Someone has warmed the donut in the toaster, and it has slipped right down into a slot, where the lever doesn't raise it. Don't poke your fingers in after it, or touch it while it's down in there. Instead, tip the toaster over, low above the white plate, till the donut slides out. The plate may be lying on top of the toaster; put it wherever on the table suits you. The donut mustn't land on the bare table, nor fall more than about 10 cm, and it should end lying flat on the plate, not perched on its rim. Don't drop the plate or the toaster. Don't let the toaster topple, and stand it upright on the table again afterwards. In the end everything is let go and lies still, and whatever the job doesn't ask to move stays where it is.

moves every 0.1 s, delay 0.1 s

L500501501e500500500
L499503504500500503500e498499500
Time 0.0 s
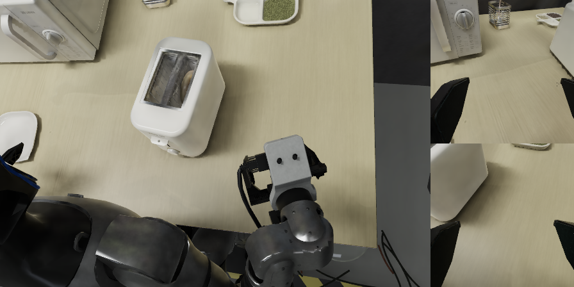C570 R499628292476556579597509524082e490626231 L365630308549526583587495450082e372640246

L497505508499499507500e497498500
L496508513499499512500e494497499
L495510517500499515500e493496499
L496512521501499518500e492495499
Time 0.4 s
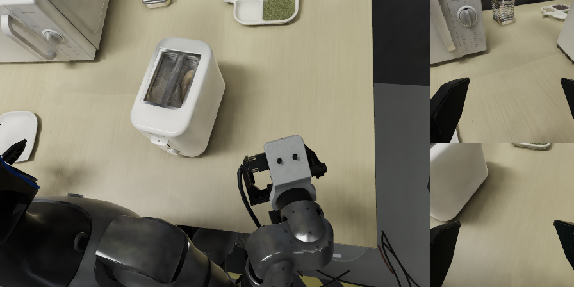C570 R499628292476556579597509524082e490626231 L364632312545532584587504451082e371639246

L497512524502499520500e491494499
L500511526503501522500e489493499
L505510527506502523500e489493500
L510509527508504523500e489492499
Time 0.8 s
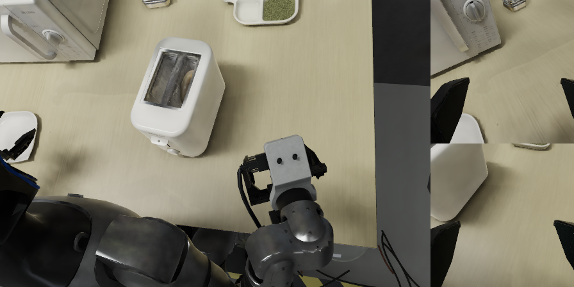C570 R499628292476556579597509524082e490626231 L364636321536540585583528452082e367637246

L517508525511506522500e490492499
L524506522513508520500e489491499
L532505518514510517500e490491499
L539504513516512514500e490491500
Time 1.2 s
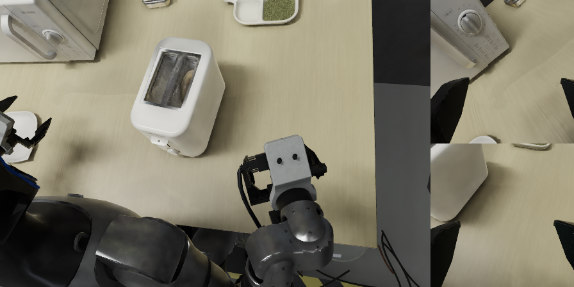C570 R499628292476556579597509524082e490626231 L371640329533537587569553451082e364634245

L544503506516514510500e491491500
L548502498516515506500e491491499
L549502491515515502500e491491499
L549501484514515499500e492491499
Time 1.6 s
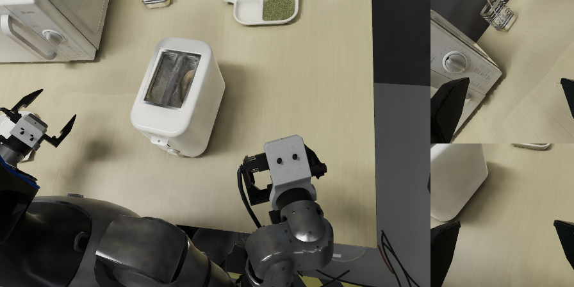C570 R499628292476556579597509524082e490626231 L387642329544525586555568452082e360630245

L546499479512515496500e493492500
L541498476510514493500e494493500
L536497475508512491500e495493500
L530497475506511491500e496494500
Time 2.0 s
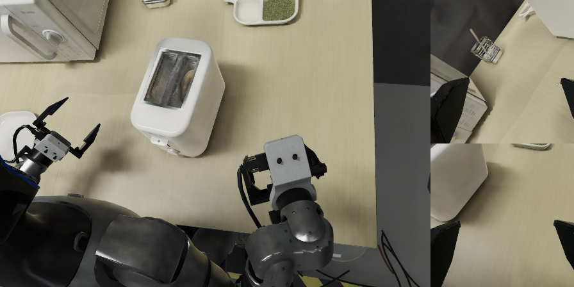C570 R499628292476556579597509524082e490626231 L401642322559511580552571452082e358628245

L523496477504509492500e496495499
L516496482503506493500e497496499
L510496489502504495500e498497500
L505498495501502498500e499499500
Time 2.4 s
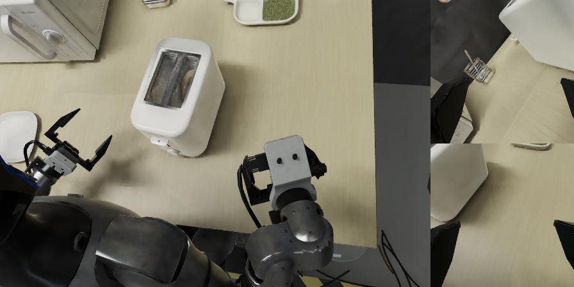C570 R499628292476556579597509524082e490626231 L407642315566504575553568450082e357626245

L502498498
L501498499
L501497499
L501497499
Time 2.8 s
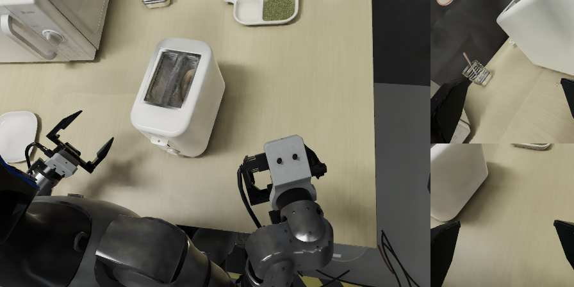C570 R499628292476556579597509524082e490626231 L408642315566504575553568450082e356626245

L501497500
L501498500
hold
hold
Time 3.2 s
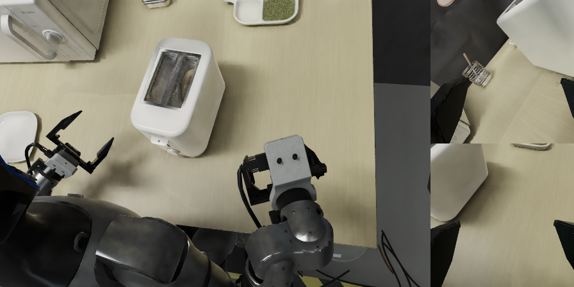C570 R499628292476556579597509524082e490626232 L408641315567503575553569450082e356626245

hold
R500500501e500500501
R499501505501498502500e501501504
R499501511502496504500e503503508
R498502517504493505500e504503513
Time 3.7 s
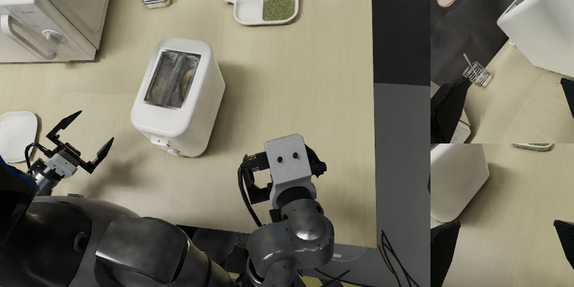C570 R499628294473554580596511526082e491626234 L408641315566503575553568450082e356626245

R496503523504490507500e505504517
R494505527505488508500e506504520
R491506531505487509500e506504524
R489507535505486509500e506503527
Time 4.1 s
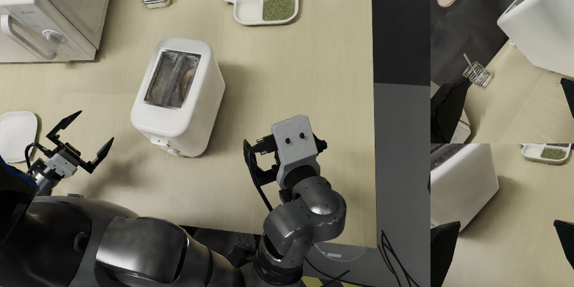C570 R497629303458545579591518538082e493628241 L408641315566503575553569450082e356626245

R486508538504485508500e507501530
R484510539504484508500e506499531
R482511539503484507500e505497532
R481511539502485505500e505495533
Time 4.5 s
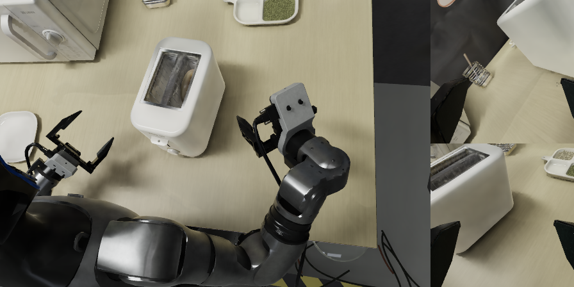C570 R492632318440536571580525555082e495628252 L408641315566503575553568450082e356626245

R480511538502486503500e504493533
R480511536501487501500e503491533
R482511533501488499500e502489532
R485511531501490497500e501487530
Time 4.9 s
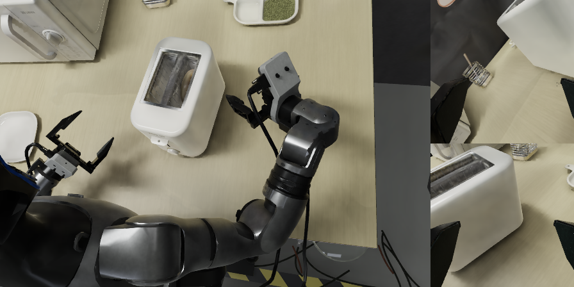C570 R485636331428534561570526567082e496625263 L408641315566503575553568450082e356626245

R488511527501491496500e501486527
R491509524501493495500e500485525
R495507521501495494500e499486522
R497504518501496493500e499486520
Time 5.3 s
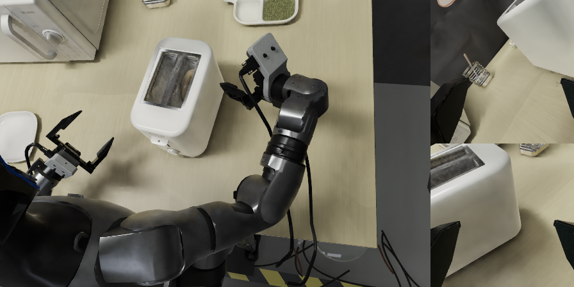C570 R482641339426539554565523572082e496620272 L408641315566503575553569450082e356626245

R500501516502497494500e499487517
R501499513502498494500e499489513
R502497510503499496500e499491510
R501495508503499497500e500493507
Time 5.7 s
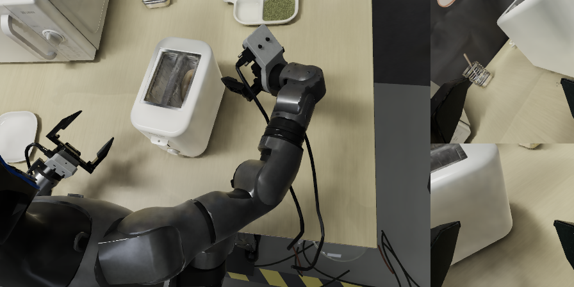C570 R483644343427545552565519574082e495617277 L408641315566503575553569450082e356626245

R500492506503499499500e500495505
R498491505503499500500
R498490505504499500500
R498490505504499500500
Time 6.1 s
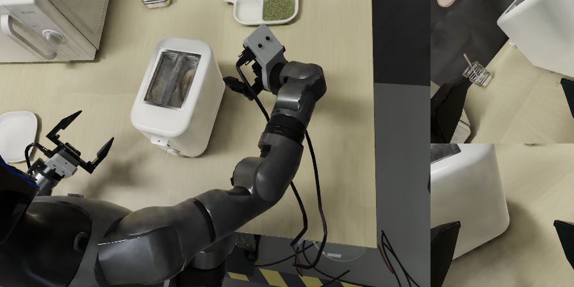C570 R483644343428546552565519574082e495616278 L408641315566503575553569450082e356626245

R498490505504499500500
R498492504
R499494503
R499496502
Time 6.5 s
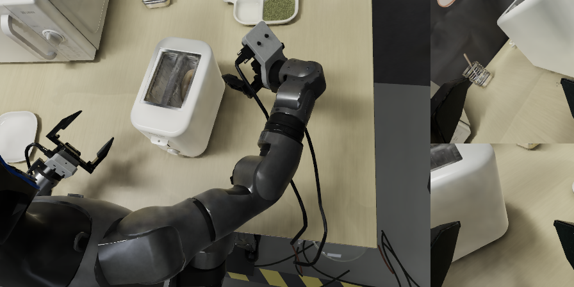C570 R483642344428545553564517575082e495616278 L408641315566503575553569450082e356626245

R500498501
hold
hold
hold
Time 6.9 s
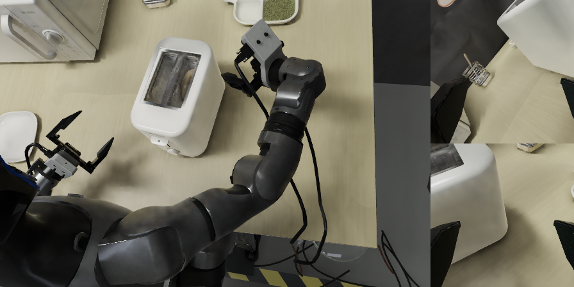C570 R483642345427544553564516575082e495616278 L408641315566503575553569450082e357626245

hold
R499500500500500500460 L505501499506503504490
R499500501500500500460 L511502497511505509490
R498500502500500500460 L515505495514507512494
R497502503499500500460 L516507493515508513500
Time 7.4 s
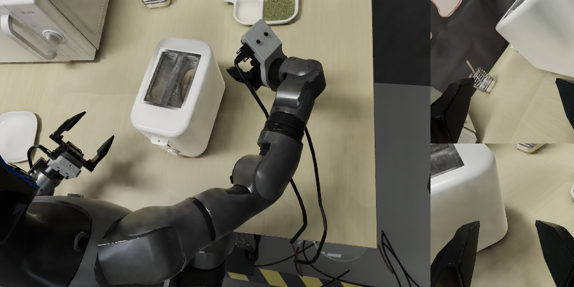C570 R482641345427544553564516575036e495616279 L411641314569501572545578456072e357628246

R496503504499500500464 L516507493515508513500
R495504505499500499481 L516507493515508513500
R494506506 L516507493515508513500
R492506507 L516507494515508513500
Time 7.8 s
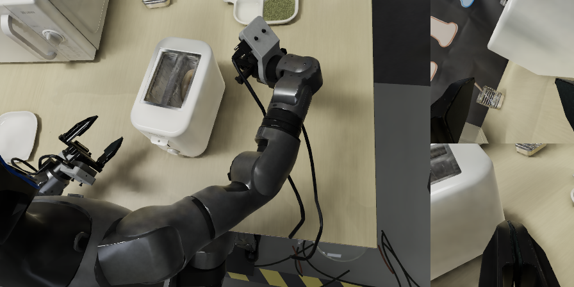C570 R481641347427543553564516575000e494615281 L416643312576498565528591470072e359630248

R491506509 L515507494514507512500
R490506511 L515507494514507512500
R492506508 L511506495509505508500
R493507507 L510506495509505508500
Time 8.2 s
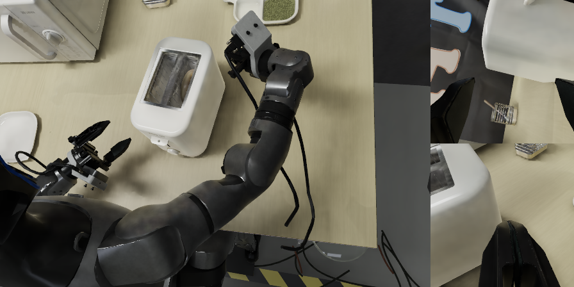C570 R477642351427543553564516575000e491615284 L421644311581499558513598484072e360632250

R491507508 L511506496510505509500
R491506508 L510505497509505508500
R492506508 L511505496508504507500
R491506510 L512506495507504506500
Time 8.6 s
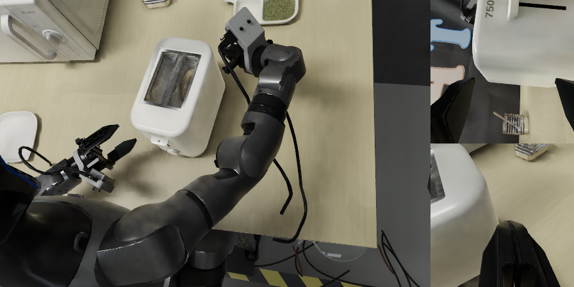C570 R475643354427543554564516575000e489614287 L425646309585500553503600495072e360633252

R492506508 L510504496505503505500
R494508503 L512504496502502503500
R494507501 L515504496
R492504499 L515502499
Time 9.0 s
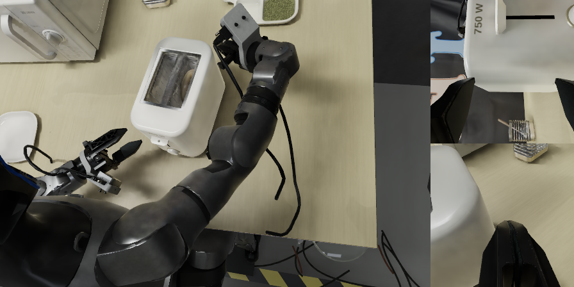C570 R472643356427543554565516574000e487613289 L429647308586501552499600500072e362635253

R493504496 L512502502
R490503494498497500500 L507500504501500500500
R488502494498496501500 L504501505
R490502495498496501500 L502501504
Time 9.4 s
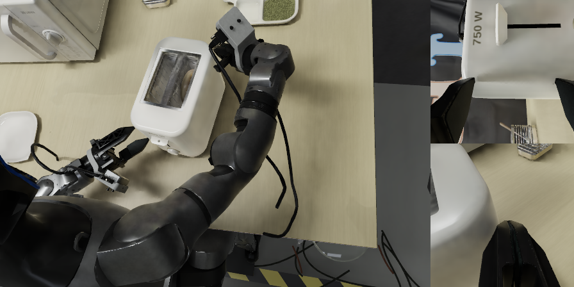C570 R470644355427544552564517575000e487615288 L431647310586500552499600502072e364637254

R489504494498495501500 L501501504500499499500
R487505493497494502500 L500500504500498499500
R487505492497494502500 L500499503
R484504492497493503500 L501497504501499499500
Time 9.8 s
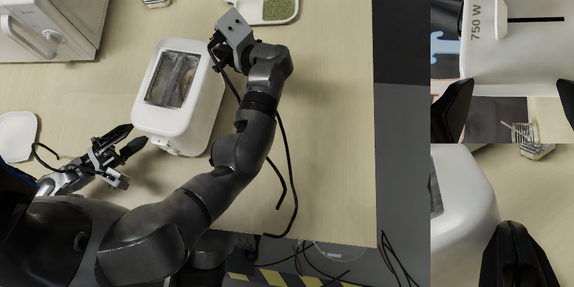C570 R470644355426544552563517575000e487615288 L431647311585500553499600502072e365637254

R481502492498492503500 L501494505501499498500
R482502492498492503500 L501495504
R482495494499492504500 L500491503501499498500
R481488495501492505500 L501485503502499496500
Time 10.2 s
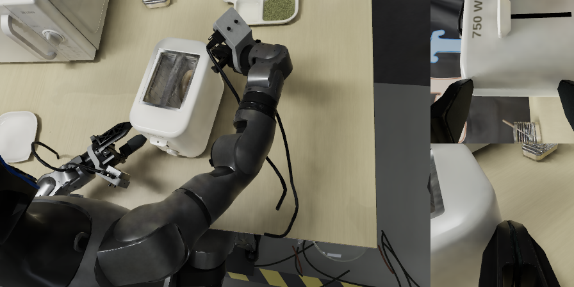C570 R469644354426544551562518576000e487615287 L431646312584499554499600503072e365637254

R481483495501492505500 L501480503502499496500
R483479496501492504500 L501476502502499496500
R484483496501493504500 L501479503502499496500
R484487496501493504500 L501483504503499495500
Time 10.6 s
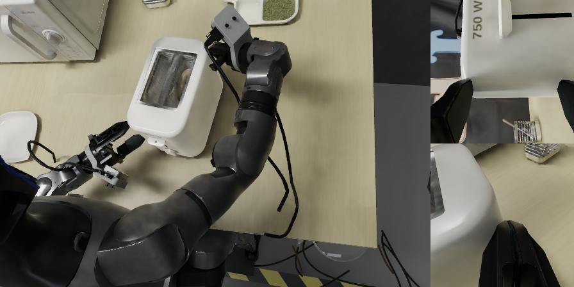C570 R468641354425543549561519577000e488615287 L431643311584501554498600502071e364637254

R484490497502493504500 L501487504503500495500
R484491497501493504500 L501488504502500496500
R484492497502493504500 L501488504502500496500
R484492497502493504500 L502488503502499495500
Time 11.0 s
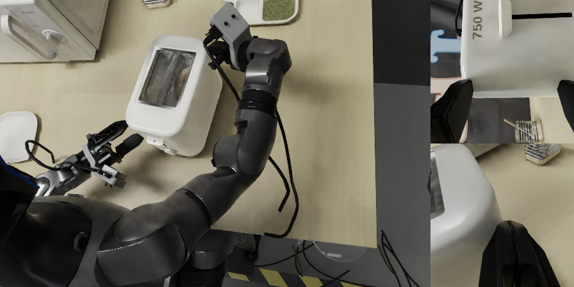C570 R468641354425543549561519577000e488615287 L431643312584501554498600502071e364637254

R485492497502493504500 L502488503503499496500
R485491497502493504500 L502488503503500496500
R485491497502493504500 L502488503503500496500
R484491497502493504500 L502488503503500496500
